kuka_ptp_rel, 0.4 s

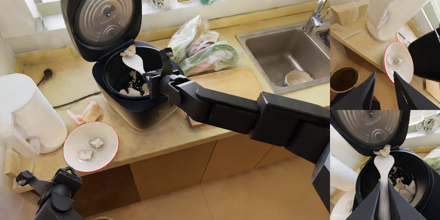R joints -58 22 71 -87 -79 -38 12, 611 -13 219, 83 44 -34, 34 -89 -30, 16. L joints 0 -3 9 116 27 32 -60, 408 284 102, 78 0 -62, 42 -74 53, 40. Camera 113 71 773, 54 -15 -83, -27 -96 0

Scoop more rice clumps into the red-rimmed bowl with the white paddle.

R: PTP_REL {A1 0.87, A2 4.24, A3 2.61, A4 -7.92, A5 -0.55, A6 9.23, A7 1.56}
R: GRIP(0.0)
